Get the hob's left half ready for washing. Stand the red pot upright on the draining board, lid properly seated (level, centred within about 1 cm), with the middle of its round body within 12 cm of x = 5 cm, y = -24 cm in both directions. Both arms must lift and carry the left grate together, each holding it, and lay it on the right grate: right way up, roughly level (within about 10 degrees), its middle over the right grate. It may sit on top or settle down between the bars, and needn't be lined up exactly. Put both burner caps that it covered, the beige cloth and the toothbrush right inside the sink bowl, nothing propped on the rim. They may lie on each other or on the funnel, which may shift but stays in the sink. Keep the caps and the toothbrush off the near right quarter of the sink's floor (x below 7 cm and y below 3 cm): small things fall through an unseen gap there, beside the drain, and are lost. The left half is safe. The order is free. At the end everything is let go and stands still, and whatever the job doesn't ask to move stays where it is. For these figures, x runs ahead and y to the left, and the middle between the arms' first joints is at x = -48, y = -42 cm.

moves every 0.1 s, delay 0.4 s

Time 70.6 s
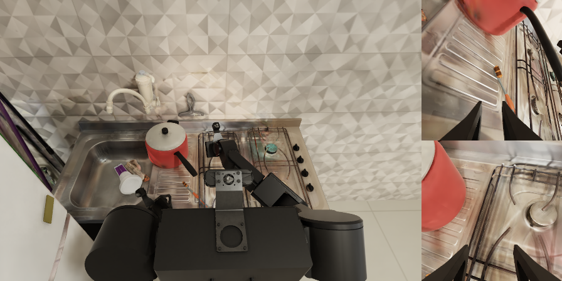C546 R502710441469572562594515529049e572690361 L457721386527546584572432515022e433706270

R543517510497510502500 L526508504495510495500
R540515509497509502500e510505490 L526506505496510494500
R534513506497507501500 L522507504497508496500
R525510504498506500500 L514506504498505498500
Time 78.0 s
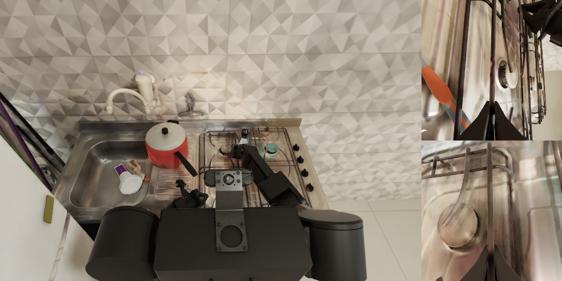C546 R531735457480576562597525500006e575690359 L495731393565548560556417505005e441713291

R531469512506499500495 L533476511505501498495
R536484507 L537486508503501498495
R539490506 L538490508
R539490507 L539491509e516501522
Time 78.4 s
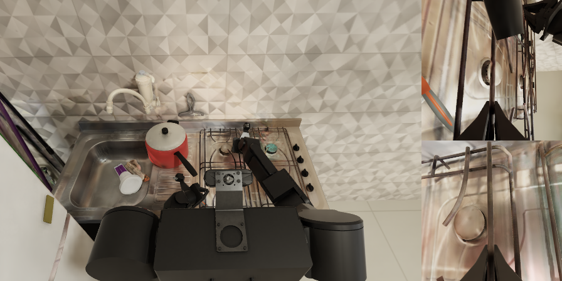C546 R532726456480578560597526499006e577689360 L496721392563550559557418507005e442713292

R540492507 L538492509e512500524
R540493507501502500495 L537492510
R541492507e516494496 L538492510502501499495
R541491507e516494496 L539491510
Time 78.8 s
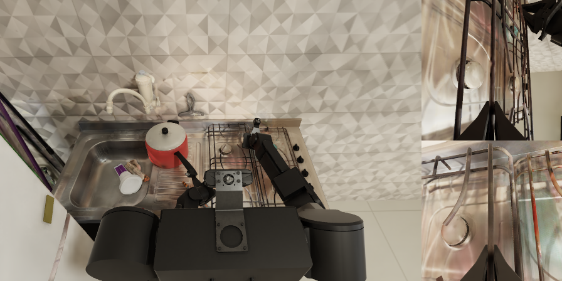C546 R543720459479575562597525502006e585687359 L508716394564548561557418505005e451715297

R541492506 L539492509e515497527
R541493506 L540493509502501499495e512496529
R541493506 L537492511502503500495
R540492507 L538492510
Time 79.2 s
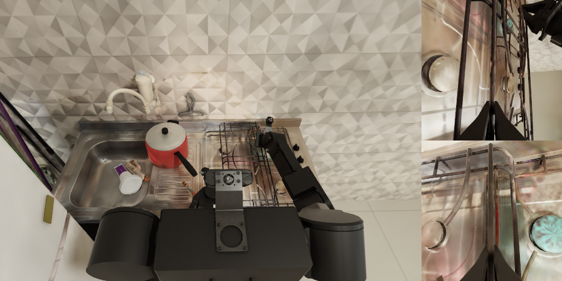C546 R559720461479575563597526501006e593685357 L523716396564547560557418504005e457715304

R541492507501502500495 L540492509
R540492506 L539492509e516493528
R539496506 L538495509e512492531
R537498506 L534497510504502502495
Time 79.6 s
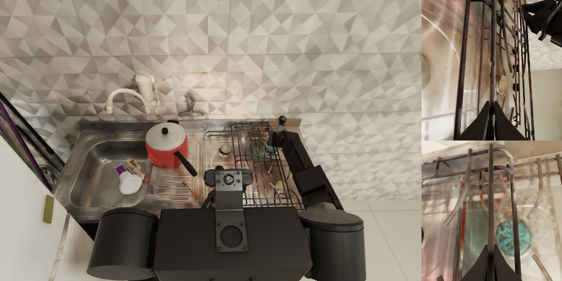C546 R573720462480575563597525501006e600682356 L537716398565547560556418504005e463714311

R533499504 L530499508
R523498501 L521497506e505494520
R514503502 L511501506e495495521
R505505503 L503504509503501501495
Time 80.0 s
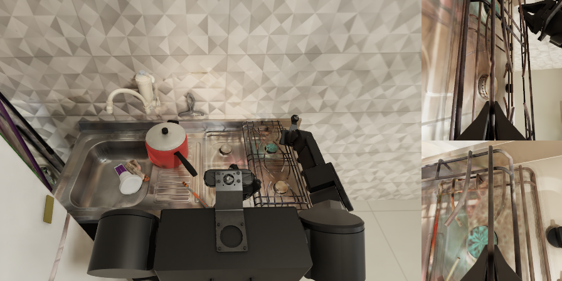C546 R587720464480574564597525500006e605677356 L551717400565547560556417504005e469712319

R502508502 L501506508
R501508502 L500506506
R499504503 L499502506e489497516
R497502503 L499502505e486496518
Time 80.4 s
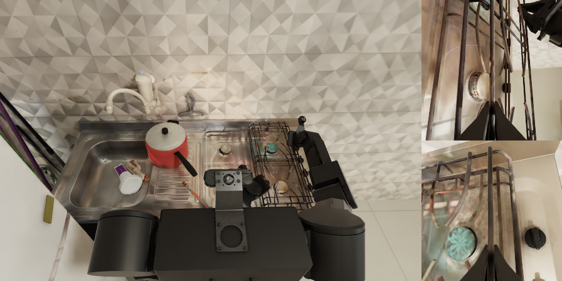C546 R595722464482575564597525499006e607675357 L559718400566547559555417504005e472710323

R497503503 L496502507504502503495
R496504502 L498503505
R497506502 L499504504
R497506501 L500503504
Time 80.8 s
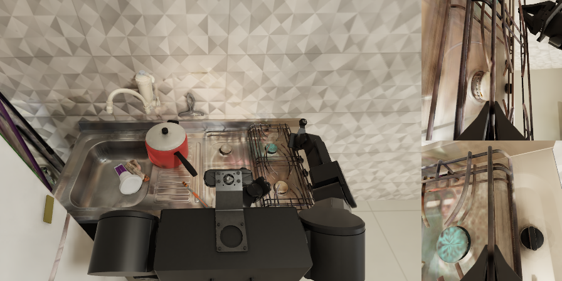C546 R597726464481574564597526499006e606674357 L560722400566546559554416505005e471710325

R496504501 L499500503e493497511
R497500501 L499498503e493497511
R497499501 L499497504
R497499502 L500497503
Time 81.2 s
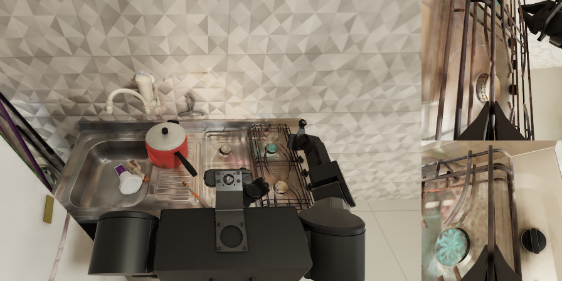C546 R597728465481574565596526499006e606674358 L560724401566546559556417502005e468709327

R498499501 L500496503
R497498502 L499497504
R497498501 L500497503
R498498501 L500497503
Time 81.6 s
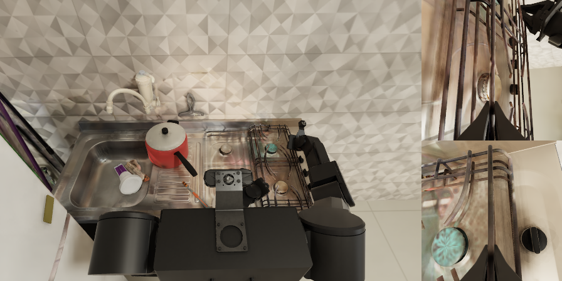C546 R597729465481574565597526498006e605674358 L560725401566546559555417502005e467709329

R497499501 L500497503
R497499501 L500497502
R497499501500500500515 L499498502500499499515
R497499501500500500515 L500498502500499499515
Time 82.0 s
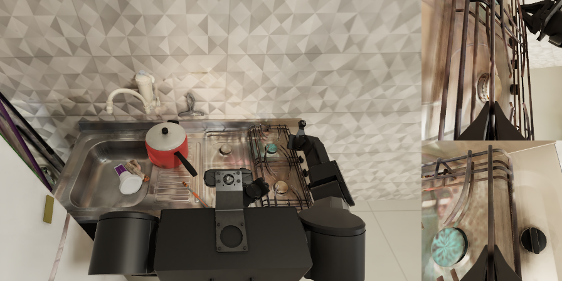C546 R597729465481574564597526498006e605674359 L560725402566546559556417502005e467709330

R497498501500499500512 L500498502501500500512
hold
R502500499 L499503497
R502501499 L499503497
R502501499 L500503497
R504495494 L495498494
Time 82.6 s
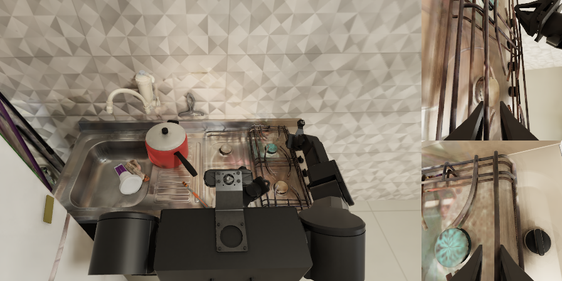C546 R595728465481574564597526499019e605674359 L560724403566545560556417501018e467708330

R505489489 L490492490
R506478482503500499500 L481486491501501501500
R511472476504501498500 L478481494504502503500
R511471478504500498500 L480481498505502504500e476496512
R509468481507500496500 L483489510505503507500e478490525
R508466480509501494500 L484492525508505511500
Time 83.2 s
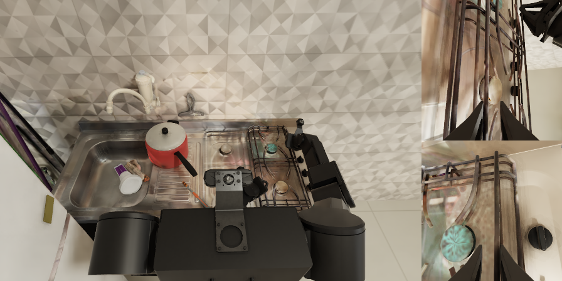C546 R594727464481575563597525500019e606675357 L557724402565547560557418503018e465709330

R507472478508501494500 L484493530509503510500
R506479482506501495500 L482502528507503512500
R506482487505500496500 L479511528506504515500
R508486490504500497500 L481508526505502512500
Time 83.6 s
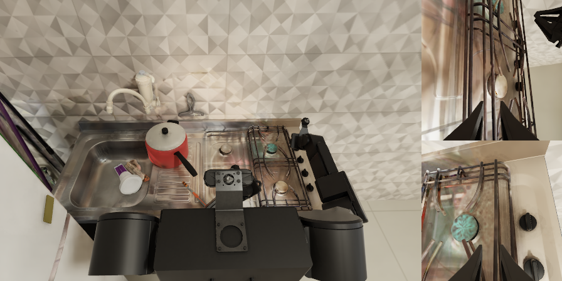C546 R596715455485572568598521500019e613679346 L549719402564550559564423497018e456707334

R511493494502502498500 L480504529506502512500
R511499496 L482506528506504513500
R510500497 L481507527505502512500
R510501497 L478506530506501513500
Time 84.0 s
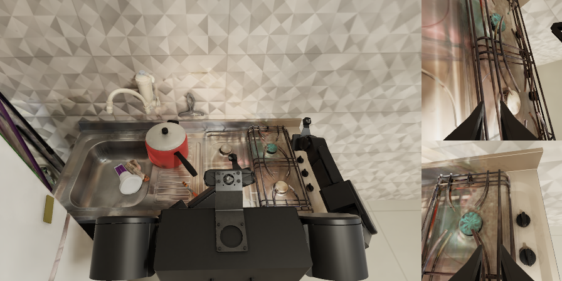C546 R595708450488567573599515503019e617681339 L543718413559553561574434486018e451701346

R510501497 L480507529506503514500
R510501498 L481506526505502512500
R508501498 L477504530506502512500
R506500499 L478507530506504514500
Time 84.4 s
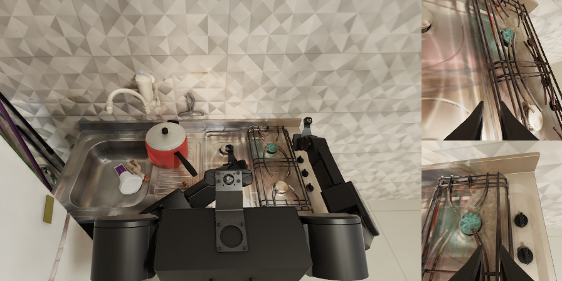C546 R595707449489566574599514503019e617681338 L537719423553556563582447478018e447695355

R504501499 L479507527505501512500
R502501499 L476505530506501512500
L479506528506503513500
L477506528505501512500
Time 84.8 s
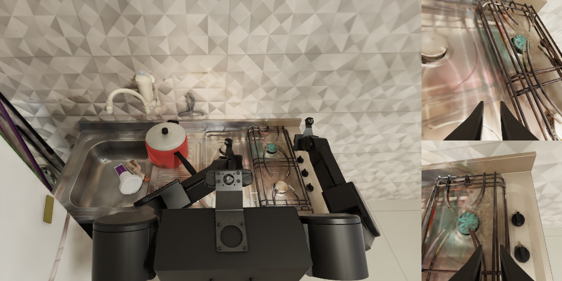C546 R597707449490566574599514502019e618681337 L531720432548559565587462469018e444688361

L478504526505500510500e498489509
L482505520504501509500
L485506516502500508500
L487502516503500507500
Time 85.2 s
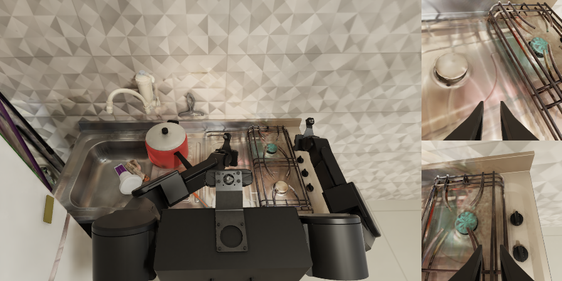C546 R597707448490566574599514501019e618681337 L525721442542560568590479463018e443682367

L489501514502500505500
L491502510502500504500
L492501508502500504500
L493501508502500504500
